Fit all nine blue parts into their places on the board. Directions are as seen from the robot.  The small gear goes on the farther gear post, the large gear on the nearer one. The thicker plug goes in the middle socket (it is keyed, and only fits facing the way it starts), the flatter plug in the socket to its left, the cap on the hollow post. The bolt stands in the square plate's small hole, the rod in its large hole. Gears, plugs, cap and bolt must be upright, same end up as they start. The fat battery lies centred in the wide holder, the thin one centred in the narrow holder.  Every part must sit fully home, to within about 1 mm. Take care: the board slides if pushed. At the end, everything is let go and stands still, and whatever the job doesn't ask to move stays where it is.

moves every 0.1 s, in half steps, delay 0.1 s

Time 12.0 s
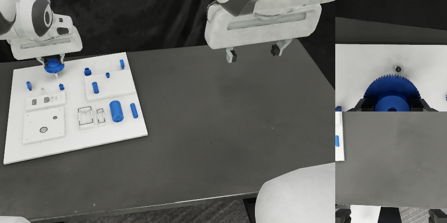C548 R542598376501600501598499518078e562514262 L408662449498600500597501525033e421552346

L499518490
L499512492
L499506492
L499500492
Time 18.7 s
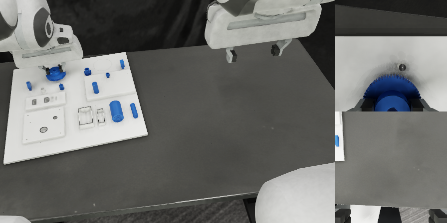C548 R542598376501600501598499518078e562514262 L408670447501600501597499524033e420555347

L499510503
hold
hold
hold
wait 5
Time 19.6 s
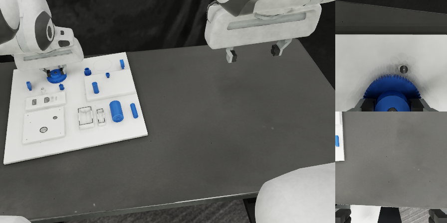C548 R542598376501600501598499518078e562514262 L408671447501600501597499524033e420556348

hold
hold
hold
hold
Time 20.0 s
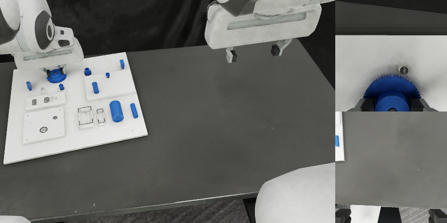C548 R542598376501600501598499518078e562514262 L408671447501600500597499524033e420557348

hold
L500502500501500502514
L500502500501500502512
L500502500501500502508
hold
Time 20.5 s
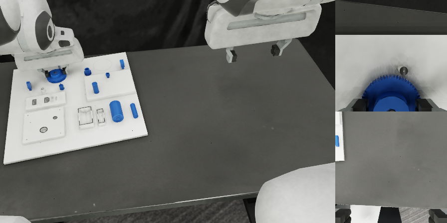C548 R542598376501600501598499518078e562514262 L408672447501600500597499524046e420557348

hold
hold
L501482497
L501464496
L503440497
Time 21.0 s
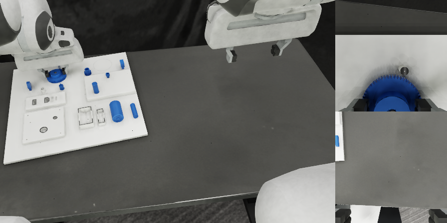C548 R542598376501600501598499518078e562514262 L408672447500600500597500524045e420557348

L505416496
L527414498
L547422497
L574442495498498501495
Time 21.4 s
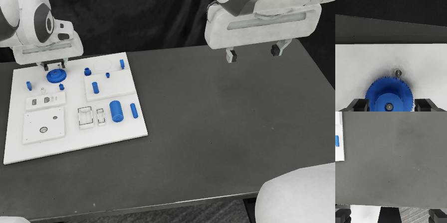C548 R542598376501600501598499518078e562514262 L409665449500600502597500523045e421554347

L591460496496496501495
L594472493496496499492
L589476495496496499495
L574474495
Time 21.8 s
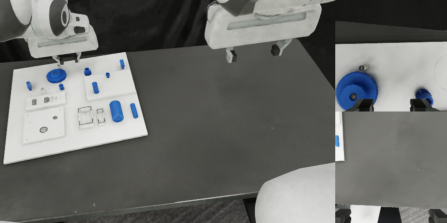C548 R542598376501600501598499518078e562514262 L422662451500600501598500522033e426552347

L556474497498494501500
L535486497498494501500
L520498496498494501500
L511508494498494501500
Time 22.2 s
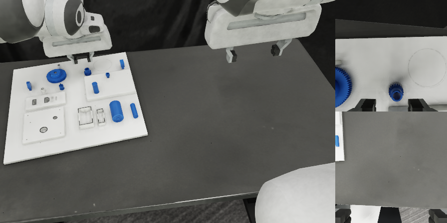C548 R542598376501600501598499518078e562514262 L431662451500600501598500521032e430552347

L507512496498494501500
L506506498
L505504503
L504502505
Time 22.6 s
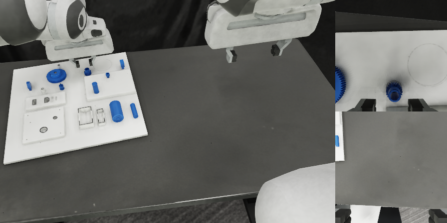C548 R542598376501600501598499518078e562514262 L432665450500600499598500522032e431554348

L504504505
L502506506503494501500
L502506506
L502500506
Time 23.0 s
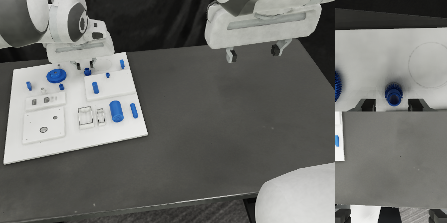C548 R542598376501600501598499518078e562514262 L432667450500600499598500522032e431555348

L502494506
L502488506
L502486506
L501488504
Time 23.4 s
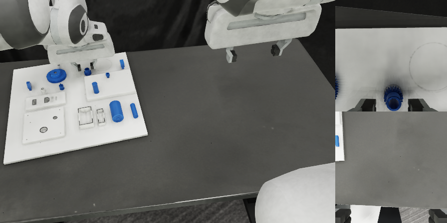C548 R542598376501600501598499518078e562514262 L432668451500600500597500523032e431556349

L500490500
L499492498
L499494496
L499494496
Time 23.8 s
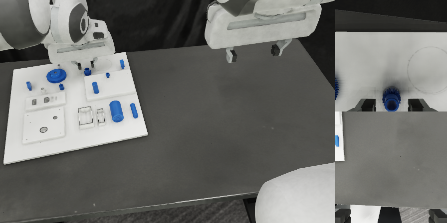C548 R542598376501600501598499518078e562514262 L432667451500600500597500524032e431556349

L501494496
L501496496
L501496496
L500498494
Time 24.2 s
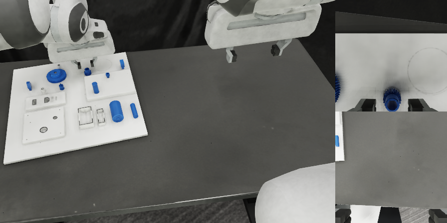C548 R542598376501600501598499518078e562514262 L432667452499600501597501524032e431556349

L500500494
L502500493
L500500494
L500500494
L501500496
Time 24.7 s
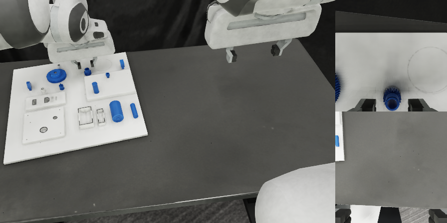C548 R542598376501600501598499518078e562514262 L432667451499600501597501524032e431556348

hold
hold
hold
L500502500
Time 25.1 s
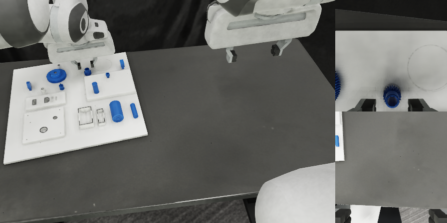C548 R542598376501600501598499518078e562514262 L433667451499600500597501524032e431555348

L500504500
L500510500
L501516502
L501514502
L501520504
L500524506
L501522508
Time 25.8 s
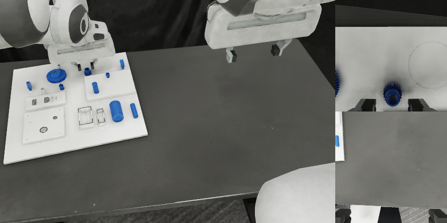C548 R542598376501600501598499518078e562514262 L433668450499600499597501524032e431555348

L501524510
L499524511
L499522511
L500520513
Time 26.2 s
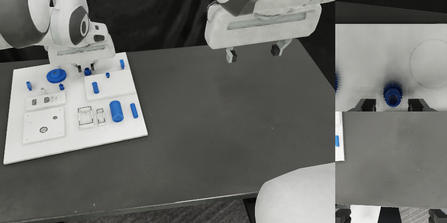C548 R542598376501600501598499518078e562514262 L433669449499600499597501524032e431555348

L500518513
L500516513
L500516513502500499495
L500514513502500499495
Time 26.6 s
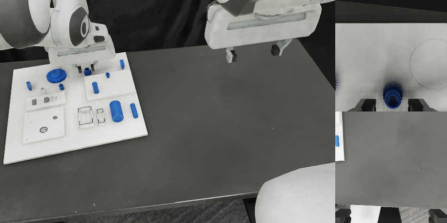C548 R542598376501600501598499518078e562514262 L433670449499600499597501524031e431556349

L499510511502500499491
L499506511502500499491
L499502509502500499495
L500500506500500500493
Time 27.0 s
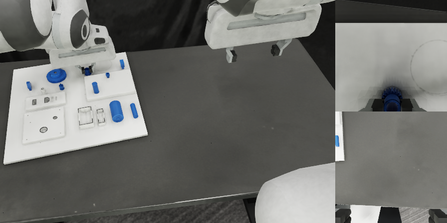C548 R542598376501600501598499518078e562514262 L433671450500600500597500524015e431557349

L499500503500502500495
L500500500500502500493
L499500498498502501495
L499498498498500501495
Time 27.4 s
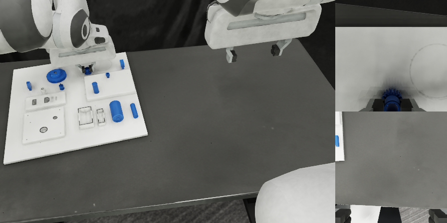C548 R542598376501600501598499518078e562514262 L433671451499600501597500524014e431558350

L499498498498500501506
hold
hold
hold
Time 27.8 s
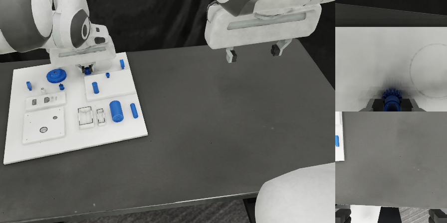C548 R542598376501600501598499518078e562514262 L433671451499600500597501524014e431558350

hold
hold
hold
L500484500
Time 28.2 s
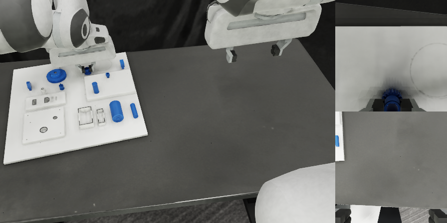C548 R542598376501600501598499518078e562514262 L433671451499600500597501524014e431558349

L499468498
L496450499
L492434496
L465432501
L438438503
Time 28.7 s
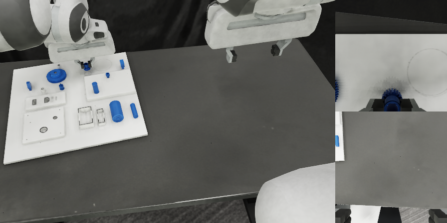C548 R542598376501600501598499518078e562514262 L432666452499600500597501524014e431556349

L435454502
L423464503
L420468507
L427470508
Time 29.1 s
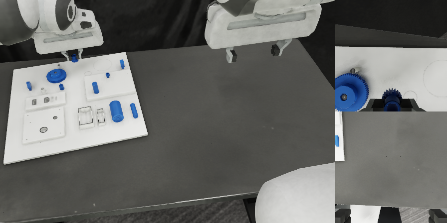C548 R542598376501600501598499518078e562514262 L422660454499600500597501526014e427554348

L430474510
L438482511501506497500
L456490508501506497500
L475512506
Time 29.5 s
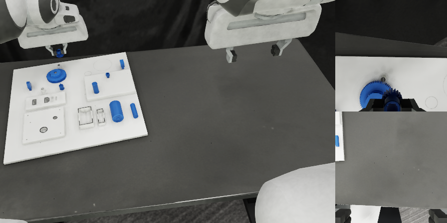C548 R542598376501600501598499518078e562514262 L411656455498600500597502526014e423554347

L489526506
L495536506
L495534506
L496526508
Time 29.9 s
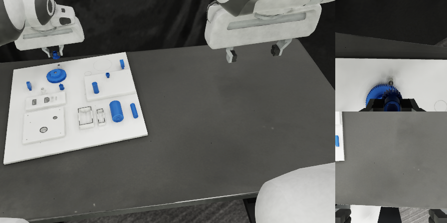C548 R542598376501600501598499518078e562514262 L409658455498600499597502525014e422556348

L494520508
L494518508
L494518508503504497500
L496520508503504497500
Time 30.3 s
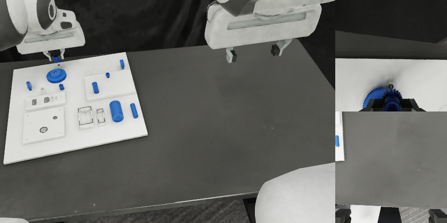C548 R542598376501600501598499518078e562514262 L409662455499600498597502525014e422559349

L496516508503504497500
L496512508506504498500
L496506508506504498500
L495502506506504498500
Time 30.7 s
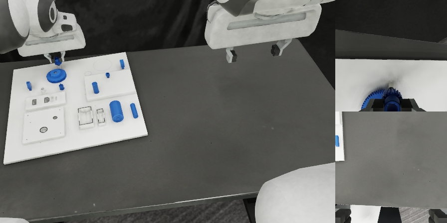C548 R542598376501600501598499518078e562514262 L409664455499600498597502525014e421560349

L497500505503504497500
L497500505503504497500
L497500503
hold
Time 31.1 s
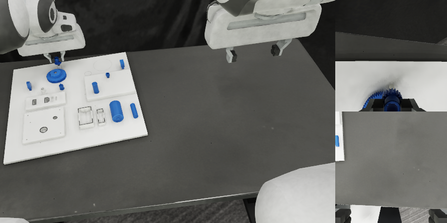C548 R542598376501600501598499518078e562514262 L408664456499600499597502524014e421560349

hold
L504502501
L504502499
hold
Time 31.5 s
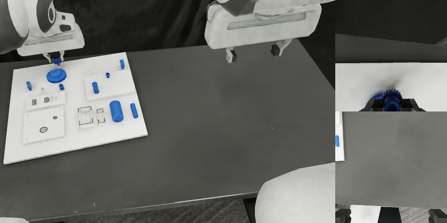C548 R542598376501600501598499518078e562514262 L408664456500600500597500524014e421560349

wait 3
L502502499
L503504501
L503506501
L503506501
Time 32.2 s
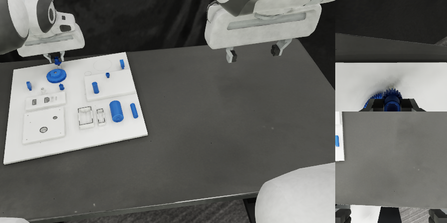C548 R542598376501600501598499518078e562514262 L408664456500600500597500524014e421561350

L503508501
L503508501
L503506501
L503504501
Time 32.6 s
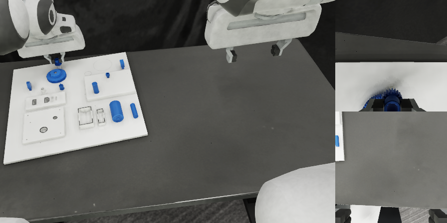C548 R542598376501600501598499518078e562514262 L408666456500600500597500524014e421561350

hold
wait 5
L503502503
L501504504
L501508502
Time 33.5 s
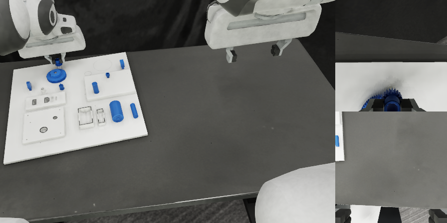C548 R542598376501600501598499518078e562514262 L409666456500600500597500524014e421561350

L499510503
L498514501
L498516501
L498514501
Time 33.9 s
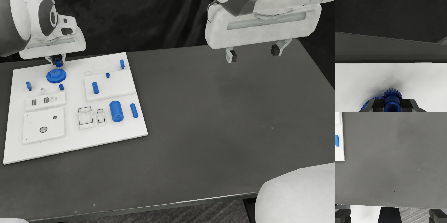C548 R542598376501600501598499518078e562514262 L409667456500600500597500524014e421562350

L500518500
L502520499
L501518502
L501514502
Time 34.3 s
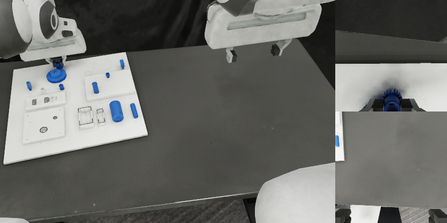C548 R542598376501600501598499518078e562514262 L408669456500600500597500524014e421563351

L501510502
L501508502
L501506502
L501504502
